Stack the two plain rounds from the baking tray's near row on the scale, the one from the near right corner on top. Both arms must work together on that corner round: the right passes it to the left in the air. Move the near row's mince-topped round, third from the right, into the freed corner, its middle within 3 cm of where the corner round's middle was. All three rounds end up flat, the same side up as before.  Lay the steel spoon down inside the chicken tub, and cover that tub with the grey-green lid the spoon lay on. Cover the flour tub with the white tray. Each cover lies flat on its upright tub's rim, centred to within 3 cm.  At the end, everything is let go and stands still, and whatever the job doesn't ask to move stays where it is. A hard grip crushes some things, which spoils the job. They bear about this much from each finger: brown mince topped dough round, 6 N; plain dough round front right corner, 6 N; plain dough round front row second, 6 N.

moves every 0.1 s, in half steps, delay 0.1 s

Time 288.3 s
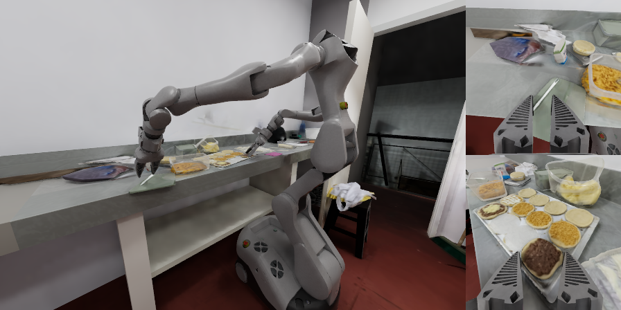C513 R526571567436577499496498600110e661501556 L399565432457578546573500569046e514462391

R497470500503498505500 L476514552503510505500
R505448504 L483514537503506503500
R514430508500504503500 L485508522
R554434523501520508500 L491510511
R592448533502534514500 L498514506
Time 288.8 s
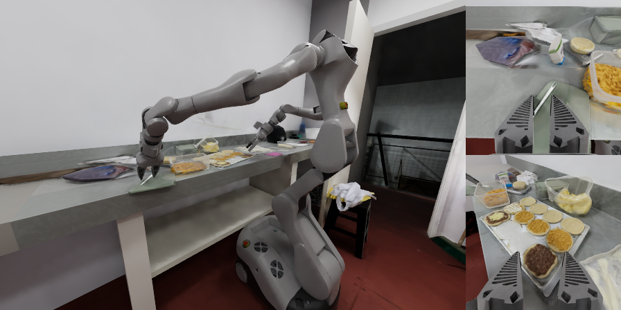C513 R528558570432574502498496600110e666498557 L396570439458577548576500565044e508465400

R621472525497536513500 L499508504502500501460
R625478520496536512500 L502502504502500501460
R626482529497536510500e633466427 L502502501500502500476
R624488528498536509500e622456421 L504504501500502500492
R625502523495536506500 L502502501500500500492
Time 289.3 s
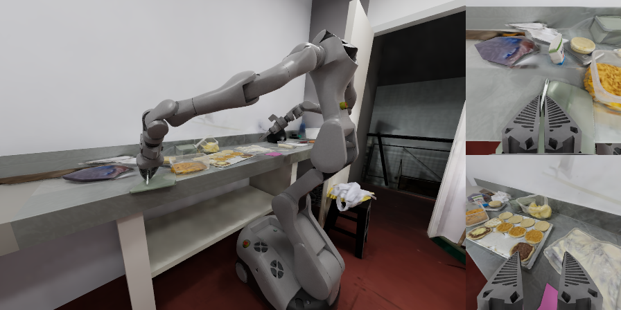C513 R555543584427562528532495595110e696493544 L395571440458576549576501565009e508466401

R623504529495534503500 L503504500500500500492
R621510535496534502500 L503496500498502499492
R620514540494534501500e555484403 L502488501496504502492
R616512550497534500500e539496403 L502470501491510505492
R616508557499536502500 L501458498487516507492
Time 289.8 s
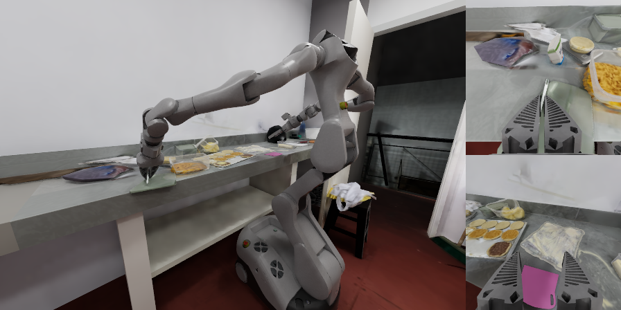C513 R584539598436559549559497581110e716484525 L395569440458577548578503563009e509465400

R614502563499536502500 L503456497485518506492
R614500566500536503500 L501454498485516506492
R613498567500536503500 L500472497491510505492
R616498570502536501500 L503494497496504502492
R613496570500536503500
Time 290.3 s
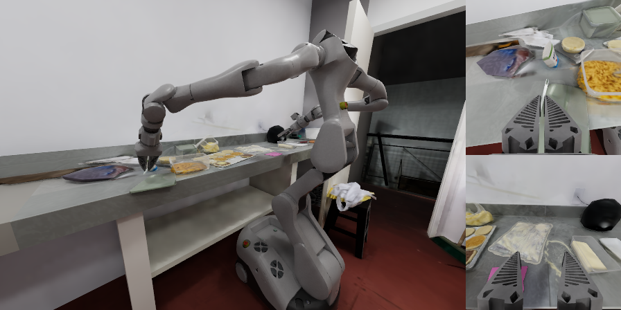C513 R612538614452556567580497560110e720484508 L396561440460580545584512553009e510459396

R613496570500536503500e488518457 L497496503
R613496573502536504460e482526468 L496496502
R611494576502536504460 L496496502
R605496584502536504460 Le504510498
R597498590502536504463 Le505512497
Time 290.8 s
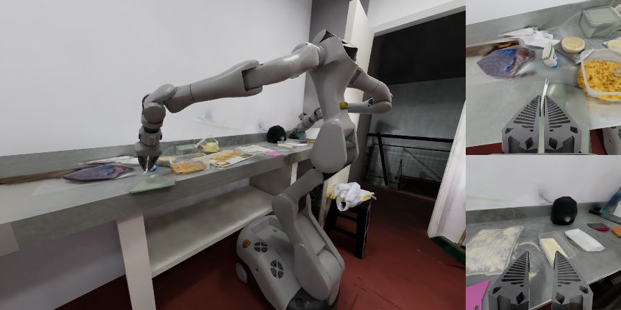C513 R640538631474555579594498533062e717488502 L396560439459580545584513553009e510459396

R586502600500536503472 L503502505
R580504608500536503493
R565514611500532503500e437554572
R555518613499530502500e426552579
R549522618499532502500
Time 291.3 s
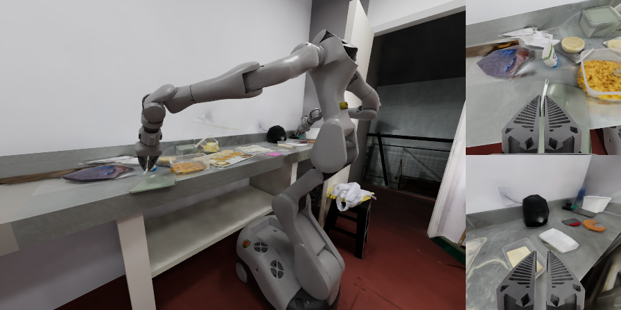C513 R662543658500556583600498501028e704499517 L396560440460579545584512553009e510460395

R542520623499530502500
R539518627499530502500
R541514628500530503500e396514604
R534510612500526503500e399506591
R519514592499522504500
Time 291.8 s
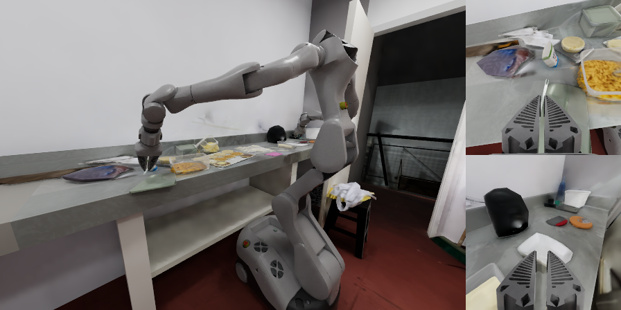C513 R673551683519558579598497479028e686505537 L396560440460579545584512553009e510460395

R509504553499512504500
R500492523
R499494504
hold
hold
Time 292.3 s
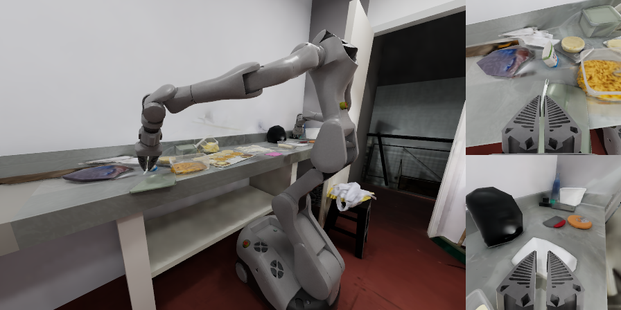C513 R674552692524559577596498472028e676504546 L396560440460579545584513553009e511460395

R508530519506500499481 L518476522510500498492
R515560535510500498481 L535454546521500496492
R517576534510502498491 L567464567522508492492
R515570533508502499500 L584474580520514491492
R508552519 L590488593515524494492
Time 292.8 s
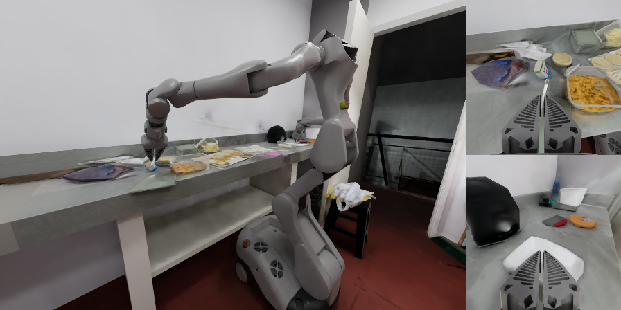C513 R677566698525553581596498472007e671505547 L405549454464572559586502550009e515461389

R502532507 L592506597507532498492
R497514503 L588506604504536501492
R496508499 L586502607504538501492
R502506481 L583504605504536501492
R508506465 L577500605505536504492
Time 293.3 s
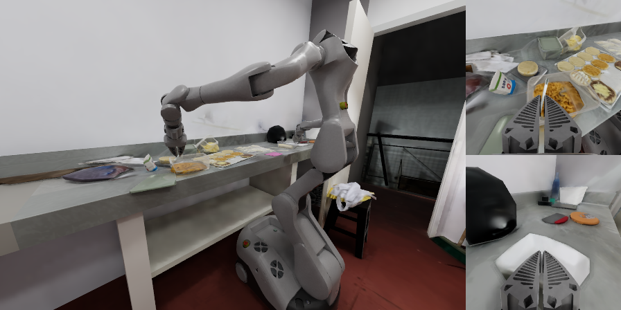C513 R677569699524552582596499472007e669505547 L428551479484570570597499522009e516463389

R519510454 L550538571497524500492
R522512453 L520574536490512500492
R522512453 L494564513493502502492
R520512452 L487540507
R520512452 L493522502500500503527
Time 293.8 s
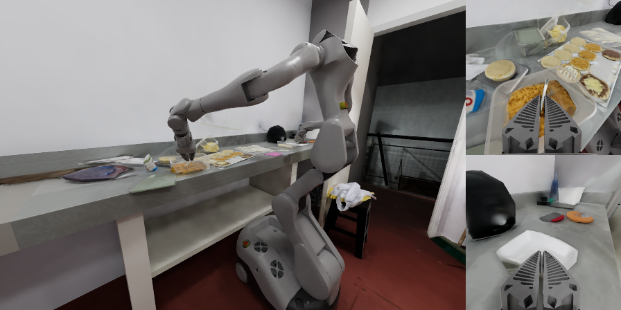C513 R680568691524552582596499472007e676508540 L436564488493573568599500511009e512466395

R520512452 L496506502500500500527
R520510452e521510455 L496500502500500500521
R520510452e518510455
R520512452 L500472497503500503500
R523510452 L500442497507500501500
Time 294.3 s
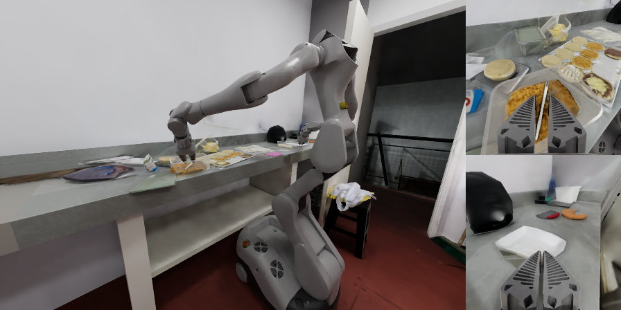C513 R684569681524552582596500472007e682509530 L435564489492572569599500511033e512467396

R525508453 L507432498508500499500
R522508453 L508432496508500499500
R522508453 L511466496
R522506453 L510498498
R522506453 L506502499
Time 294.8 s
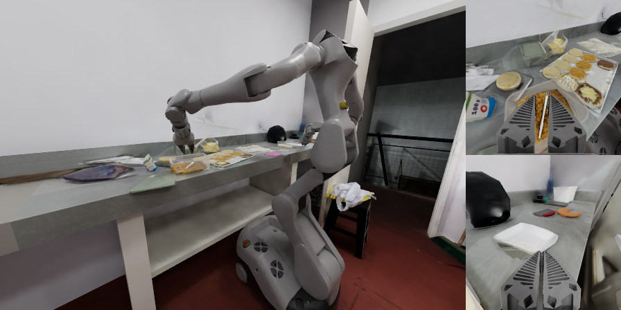C513 R688569670524552582596499472007e688509520 L434550488491568573599501511033e515463390

R522508453e511502455 L503500503
R523508455e508502455 L503500503
R520508452 L503500503
R519506454
R522504456
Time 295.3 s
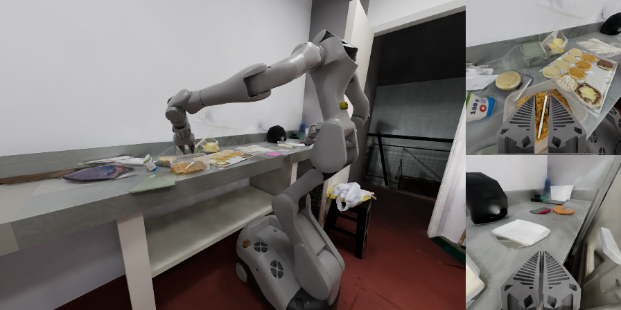C513 R691570661524553581596499472007e691509512 L435550488491568573599500511033e515463390

R518502471
R513502487
R508474496501500498537
R510446498501500498537
R517458483499488479521
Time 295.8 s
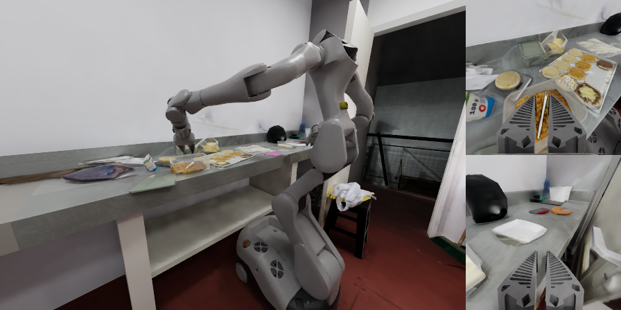C513 R693564657524552582596499472040e696506506 L435550489492568573599500511033e515463390

R527480470497474459500e551468472
R533498459496466448500e560456466
R535504459497466446500
R534508458497464443500
R534506458497464443500 Le496490502
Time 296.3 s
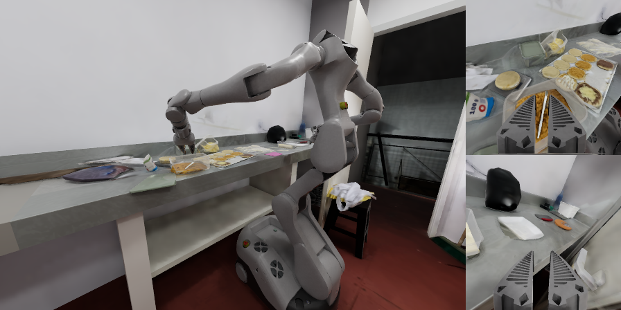C513 R699559652522544587593462495043e707498501 L435550489492568573599500511033e515463390

R535508456495464445500 Le496490502
R532508457495464445500 L498502496
R532508457495464445500
R532510457495464445500
R532510457495464445500
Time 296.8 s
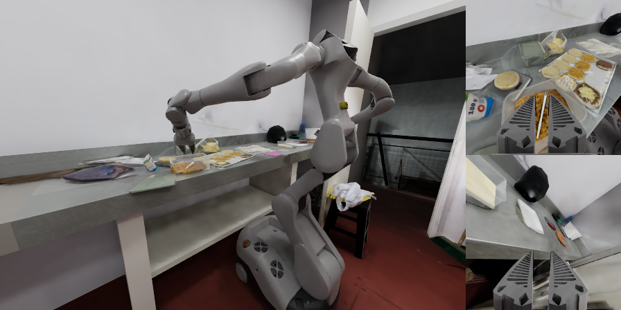C513 R705558643512536593557421523043e722481499 L435551489492568573599500511033e514462391

R534508458497464446500
R523506472498478468500
R511508483498494490500
R501502493e499502492
R501502496
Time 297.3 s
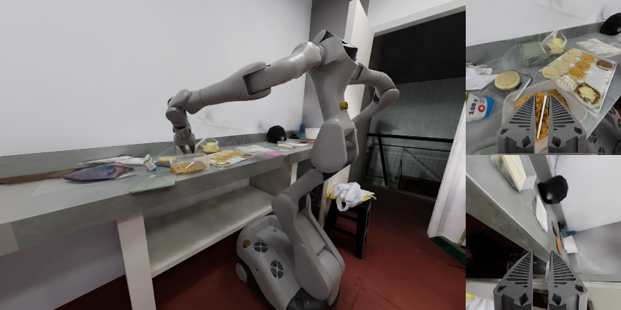C513 R709559638505535594532411531043e727471500 L435550489492568573599500511033e514462390

hold
hold
hold
R484498526501512518469 L501500467498484509500
R472498551502526540469 L503500436498468519500
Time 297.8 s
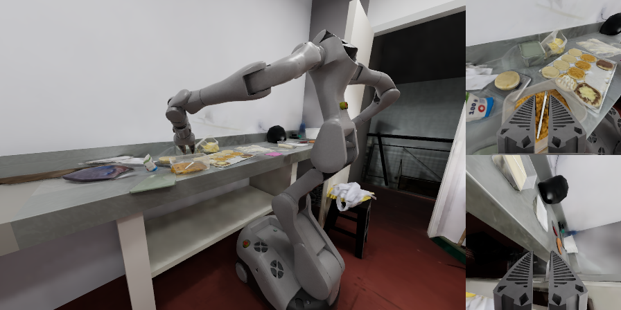C513 R708559639507536593537412531027e725475501 L431546488484566573599505516033e521463386

R460494573503534554485 L535530395494456521500
R455490582503538557500 L539538372493448525500
R452488585504538559500 L538530366494444526511
R451486586504538559500 L531520369495442529511
R455488585504540559500 L525518369490452535506
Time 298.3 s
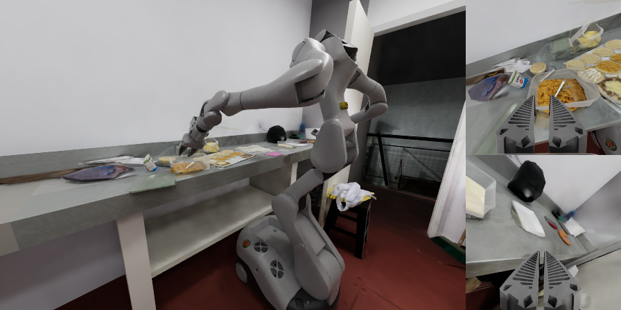C513 R701560654517540590577437514010e714491506 L434549463442560556580528553040e548469368

R454488586504540559500e395584557 L526524372483462540500
R455488585504540559500 L520530393470490540500
R452492582502540561500 L517538411459514539500
R447498591504534552500 L514544419452524538500
R444504599503530544500 L515546427451528535500
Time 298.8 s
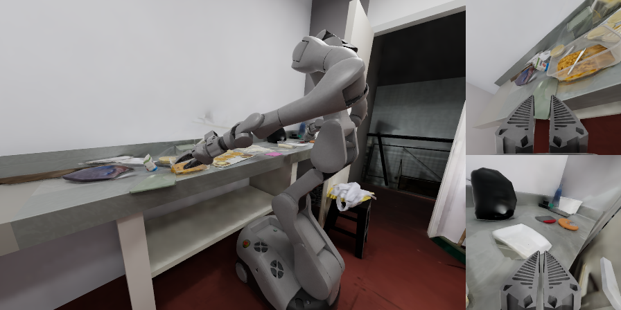C513 R692561674524550583597482482010e689508521 L437555435417542535555567550042e569471364

R438516599503518528500 L511544435454528532500
R437520598502506514500 L509542441456524529500
R452524582 L506526467475514516500
R465518569 L502510491493504502500
R479520539 L502502504
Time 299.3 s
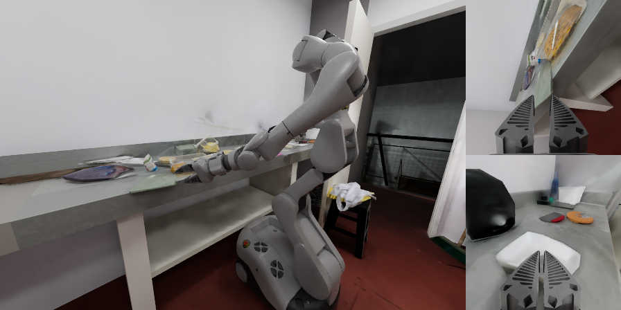C513 R679569696525554581596498472010e668508542 L439563421414535538543589516042e565469364

R489518517
R494516501
R494516495
R500514477
R507514462
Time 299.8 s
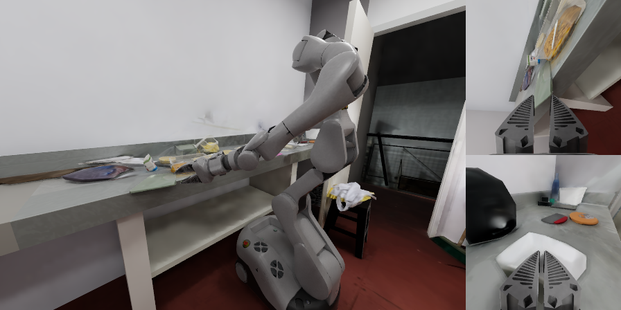C513 R678569698525552582596499472010e664507546 L439563421414535538543589515042e565469364

R518516453
R522516451
R522516451
R520516449
R520516449e518514455
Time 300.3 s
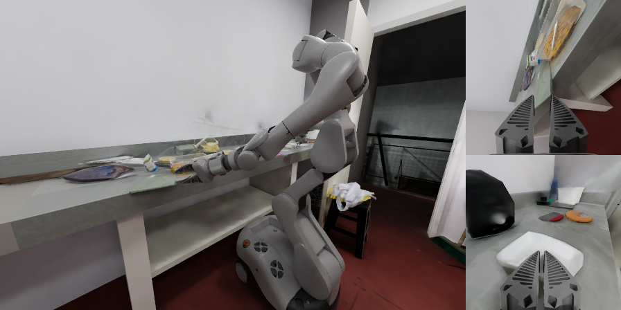C513 R682569689524552582596499472011e671510536 L439563422415535538543589515042e565469364

R522516451e516512454
R520516449
R520516449
R523516449
R520516449
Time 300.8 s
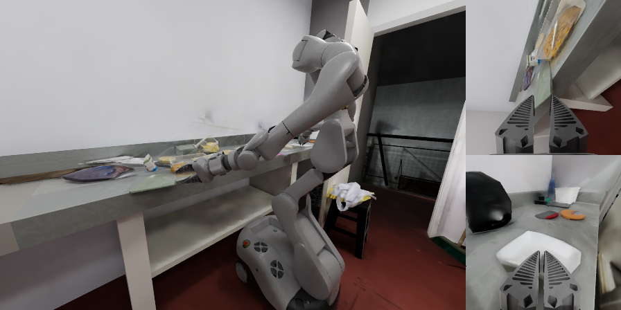C513 R685569680524552582596499472011e675512527 L439563422415535538543589515042e565469364

R520516449
R523516449
R523516449
R523514449
R523516449
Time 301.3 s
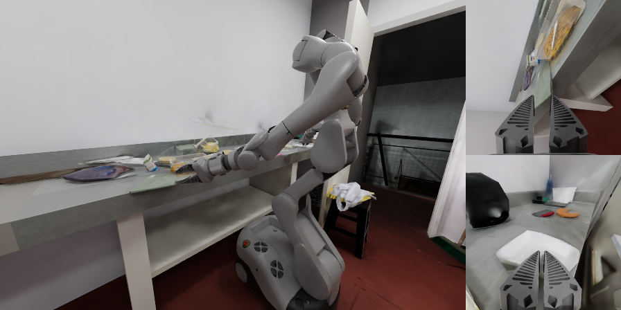C513 R690569669524552582596499473011e681513517 L439563422415535538543589515042e565469364

R523516449
R524516448
R524516448
R516516464
R509516479
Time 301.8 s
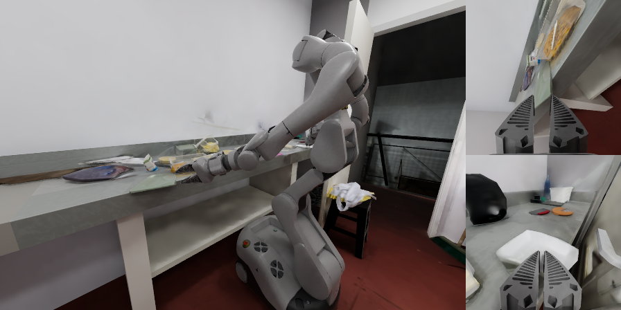C513 R694569661524551582596499473011e686512509 L439563422415535538543589515042e565469364

R506488487497502500533
R507462488497500500533
R517462483498486480519
R528480471497474459500
R533498459496466448500
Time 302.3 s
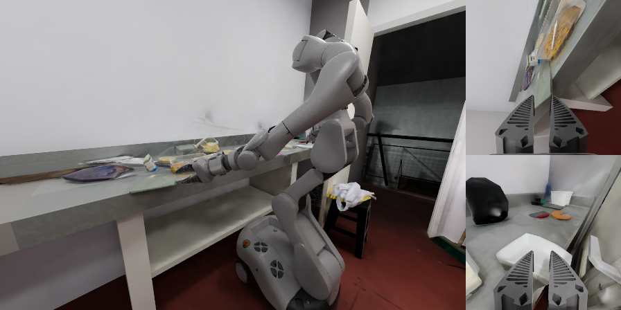C513 R696562658524550583597490478043e691509506 L439563422415535538543589515042e565469364

R534504458497464446500
R535506459498464445500
R535508459497464443500
R537508458495464445500
R537508458495464445500
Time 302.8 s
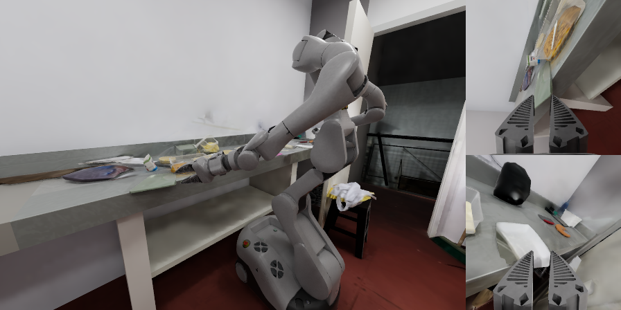C513 R703560651519540590583445507043e710496499 L439563422415535538543589515042e565469364

R535510456495464445500
R535510456495464445500
R535510456495464445500e542438493
R537510458494464447500e537440496
R524512470495480471500
